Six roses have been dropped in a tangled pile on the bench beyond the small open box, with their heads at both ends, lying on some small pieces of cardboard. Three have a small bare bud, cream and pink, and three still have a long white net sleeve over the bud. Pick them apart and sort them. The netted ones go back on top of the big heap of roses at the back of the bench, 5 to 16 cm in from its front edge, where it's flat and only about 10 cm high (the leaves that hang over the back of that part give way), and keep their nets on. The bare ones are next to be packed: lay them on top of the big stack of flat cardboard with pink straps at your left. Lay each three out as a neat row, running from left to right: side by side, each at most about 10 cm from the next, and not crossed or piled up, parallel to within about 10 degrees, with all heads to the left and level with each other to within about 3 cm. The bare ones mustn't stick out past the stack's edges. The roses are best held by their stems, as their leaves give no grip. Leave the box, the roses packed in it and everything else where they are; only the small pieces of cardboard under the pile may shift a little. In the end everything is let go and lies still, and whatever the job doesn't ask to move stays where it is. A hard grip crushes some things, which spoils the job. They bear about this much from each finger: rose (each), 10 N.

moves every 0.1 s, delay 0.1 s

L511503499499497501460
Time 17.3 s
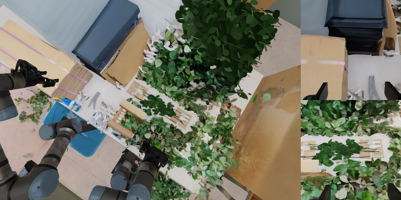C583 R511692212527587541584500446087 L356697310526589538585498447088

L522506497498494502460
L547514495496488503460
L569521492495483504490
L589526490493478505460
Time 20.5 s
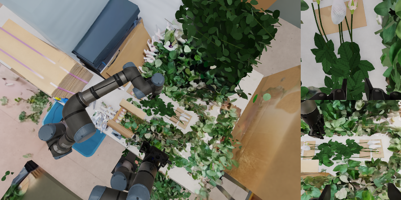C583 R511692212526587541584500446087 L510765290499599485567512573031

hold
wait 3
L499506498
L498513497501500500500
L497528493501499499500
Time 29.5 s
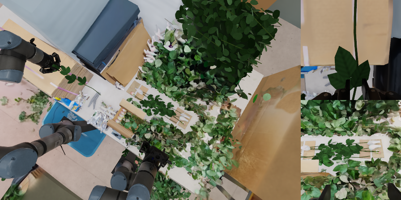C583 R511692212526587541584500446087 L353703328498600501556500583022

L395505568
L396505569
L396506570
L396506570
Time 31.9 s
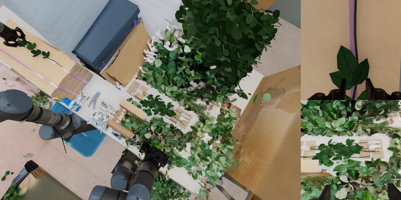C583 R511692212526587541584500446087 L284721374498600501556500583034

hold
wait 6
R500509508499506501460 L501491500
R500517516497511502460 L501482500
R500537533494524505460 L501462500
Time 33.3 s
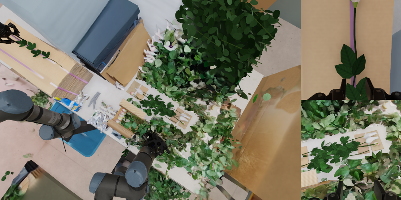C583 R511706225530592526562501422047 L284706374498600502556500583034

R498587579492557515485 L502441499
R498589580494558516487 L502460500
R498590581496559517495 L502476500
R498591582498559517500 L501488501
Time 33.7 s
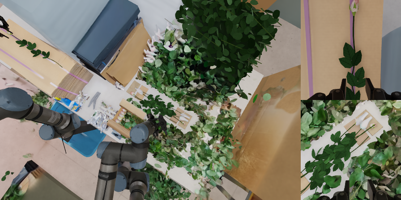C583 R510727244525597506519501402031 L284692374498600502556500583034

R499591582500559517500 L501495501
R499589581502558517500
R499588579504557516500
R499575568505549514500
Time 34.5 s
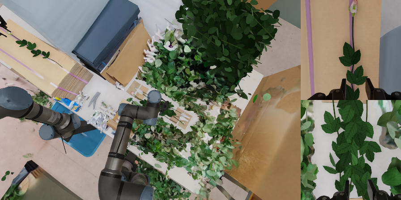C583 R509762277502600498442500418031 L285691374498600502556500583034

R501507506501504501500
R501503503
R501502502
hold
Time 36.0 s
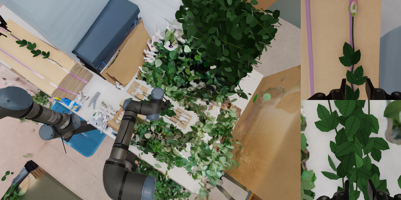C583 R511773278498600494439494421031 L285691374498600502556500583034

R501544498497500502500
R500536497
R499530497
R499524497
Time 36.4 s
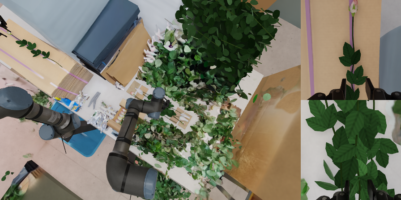C583 R511784278496600491439491421031 L285691374498600502556500583034

R499520497
R499514497
R500510498
R500507498500500500489
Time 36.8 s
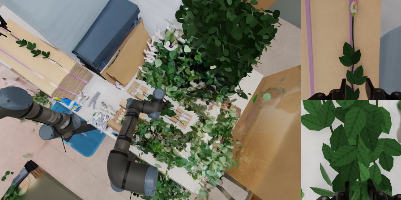C583 R511788278496600491439490421031 L285691374498600502556500583034

R500505499500500500489
R500503499500500500489
R499502499
R499502499500500500494
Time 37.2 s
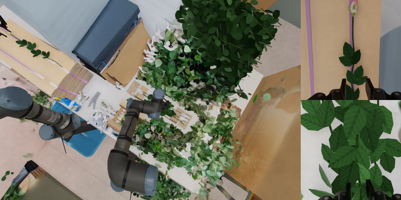C583 R511789278496600491439491421021 L285691374498600502556500583034

R499501498
R499501498
hold
hold
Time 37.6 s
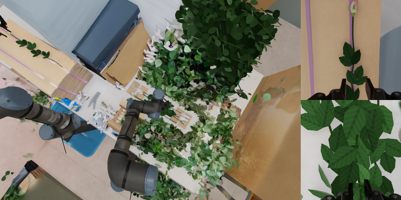C583 R511789278496600491439491421021 L285691374498600502556500583034

R500494499
R500488500
R500479500
R500471501
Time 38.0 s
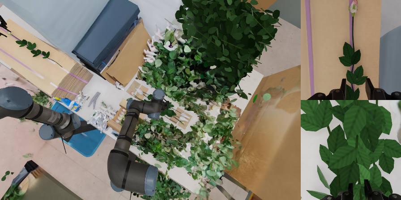C583 R511789277496599491439490421021 L285691374498600502556500583034

R500456502
R500444502
R500435502
R500430501
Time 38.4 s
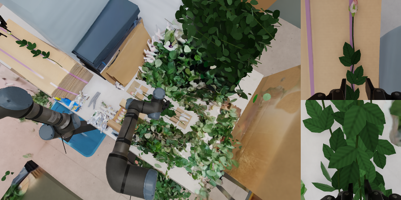C583 R511779277496599491439490421021 L285691374498600502556500583034

R500438501
R500447501
R500463501
R500476501
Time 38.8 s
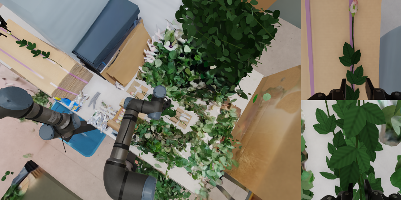C583 R511765277496599491439490421021 L285691374498600502556500583034

R500485501
R500491501
R500494501
R500497501
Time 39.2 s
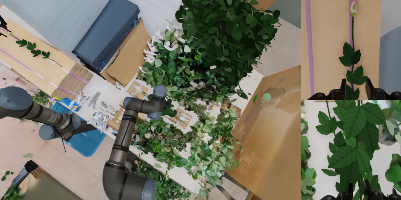C583 R511761277496600491439490421021 L285691374498600502556500583034

hold
hold
R500503500
R500503500
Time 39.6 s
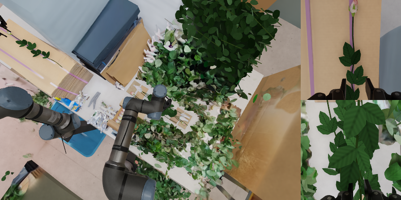C583 R511761278496600491439491421021 L285691374498600502556500583034

R500503500
R500503499
R500503499
R500502499
hold
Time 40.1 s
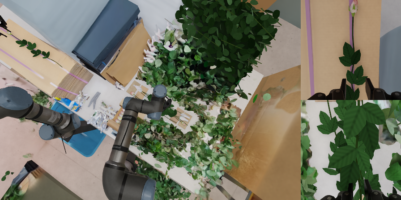C583 R511761278496600492439491421021 L285691374498600502556500583034

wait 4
R508494507501500499500
R515490515503499498500
R533480533507499496500
R548473548511499494500
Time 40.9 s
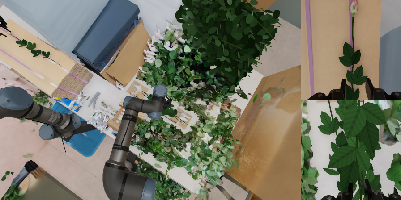C583 R512761279496600492440491421021 L285691374498600502556500583034

R563473563514498492500
R574476573516498491500
R581483579518498490500
R585489583518498490500
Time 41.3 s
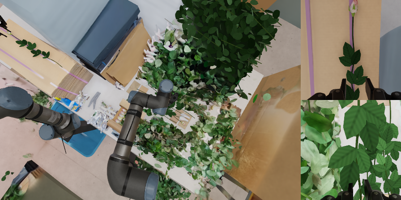C583 R526755292502600502441503420021 L285691374498600502556500583034

R583495581518499490500
R581498579517499490500
R566510564514499492500
R552521551510499494500
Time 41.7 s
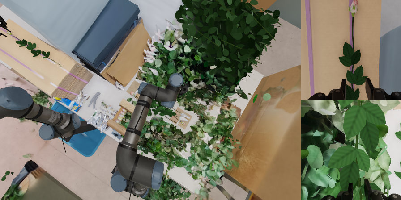C583 R547753314511598518443521421021 L285691374498600502556500583034

R535529535506500496500
R523533524504500498500
R514530515
R508526508
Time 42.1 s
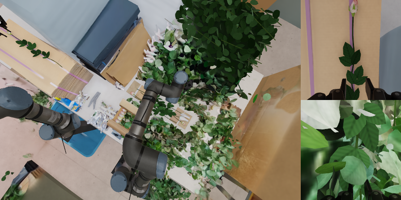C583 R555760322514596523444527422021 L285691374498600502556500583034

R505518505
R502511502
R501508501500500500511
R501505500500500500511
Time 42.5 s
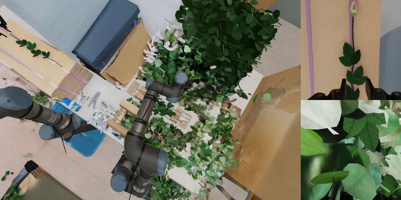C583 R556765324514596524444528422021 L285691374498600502556500583034

R501503500500500500511
R501502500500500500511
R501501500500500500506
hold
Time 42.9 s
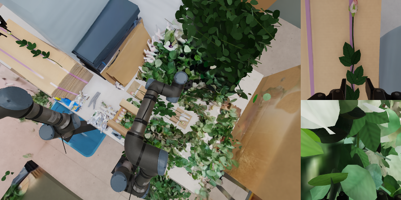C583 R556765324514596524444527422032 L285691374498600502556500583034

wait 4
R498488498
R496478495
R490459481499499501500
R484441469
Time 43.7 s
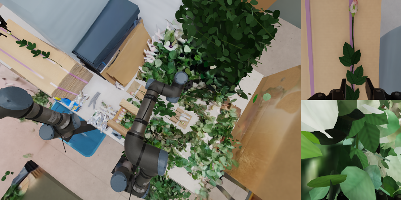C583 R556763323514596523444527422032 L285691374498600502556500583034

R474456445497496502500
R467477425495494503500
R461499410493492504500
R458515401492491504500
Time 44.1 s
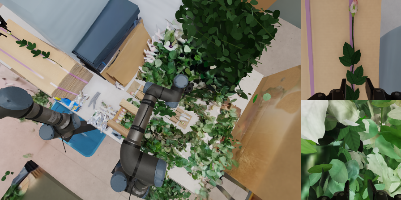C583 R551754312512597522446525420032 L285691374498600502556500583034

R457524396492491504500
R456529393492490504500
R457530395492491504500
R458530397492491504500
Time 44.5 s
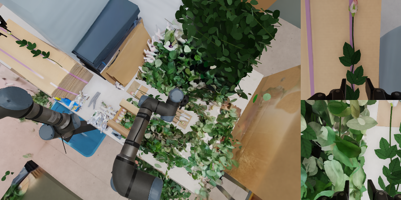C583 R540760284507599515452516414032 L285691374498600502556500583034

R465526412493492503500
R471521427494493503500
R480514450496495502500
R487508469498497501500
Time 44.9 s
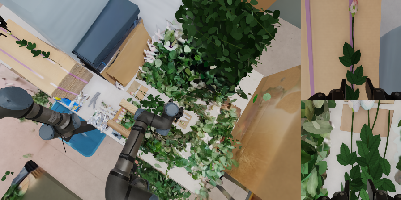C583 R533766266504599510457510410032 L285691374498600502556500583034

R493504483
R496501492
R498500496
R498499498
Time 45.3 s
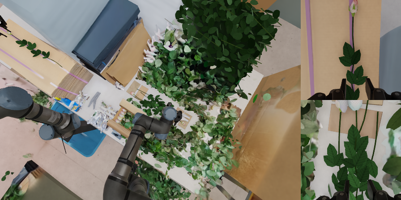C583 R531767260503600508459509409032 L285691374498600502556500583034

hold
hold
hold
hold
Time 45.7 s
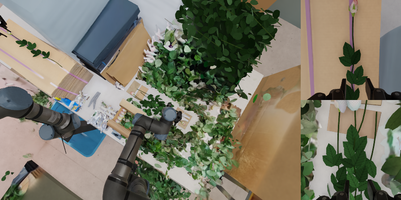C583 R530767260503600509459509409032 L285691374498600502556500583034

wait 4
R501508501
R501516501501500499500
R502531502503500498500
R502545502504500498500
R502551502504500498500
R502553503504500498500
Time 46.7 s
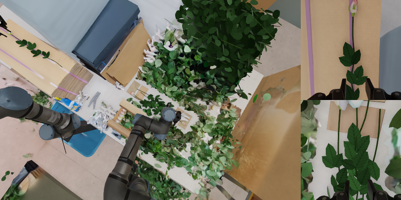C583 R531773261504599511459512410032 L285691374498600502556500583034

R502549503503500499500
R502544503
R502536502
R501529501
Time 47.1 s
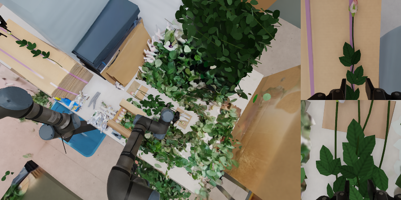C583 R531784262505599514459515410032 L285691374498600502556500583034

R501521500500500500493
R501514500499500500493
R501510499499500500493
R501507499
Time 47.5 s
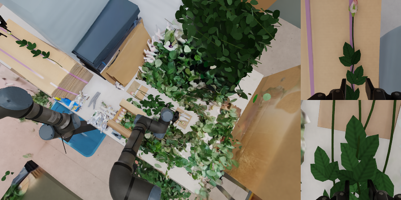C583 R531790262505599514459515410030 L285691374498600502556500583034

R501506500
R501506500
R501504500
R501503500
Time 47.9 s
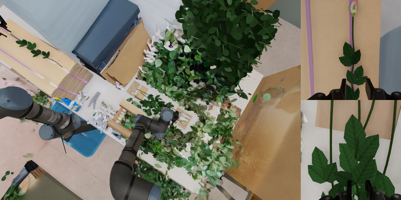C583 R531791262505599514459514410024 L285691374498600502556500583034

R501502500
hold
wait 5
R500500499500500500494
R500501499500500500494
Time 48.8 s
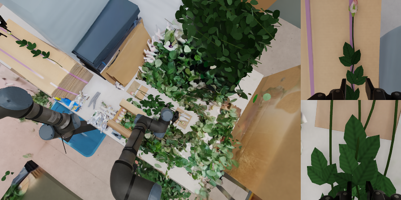C583 R531792262505599513459514410024 L285691374498600502556500583034

R500501499500500500494
hold
hold
hold
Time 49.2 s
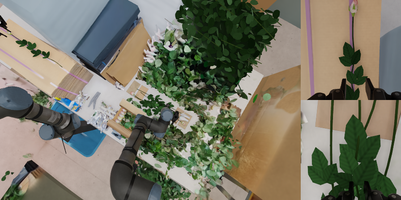C583 R531792262505599514459515410019 L285691374498600502556500583034

R500494499
R500486499
R500472500
R500459501
R500454502
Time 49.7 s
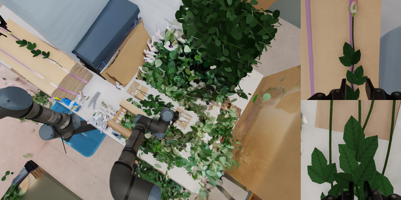C583 R531789262505599513459514410019 L285691374498600502556500583034

R500453501
R500464501
R500475501
R500485501
